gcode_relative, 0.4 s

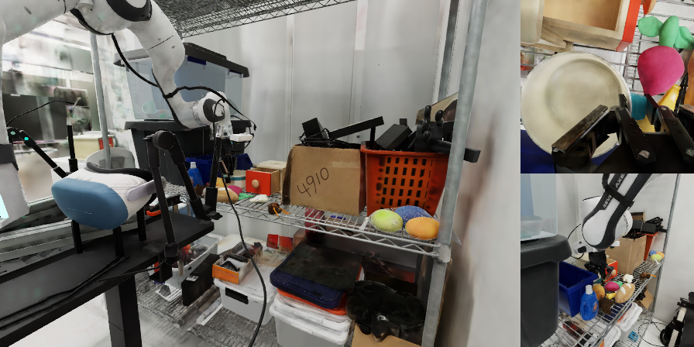R 684 -55 56, 1 -17 -99, -98 -19 2, 24. Camera -112 -693 287, 84 51 -20, 52 -85 0

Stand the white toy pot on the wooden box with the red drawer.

G91 G1 X-11.2 Y-8.3 Z24.0 A0.0 B0.0 C0.0 S0.2
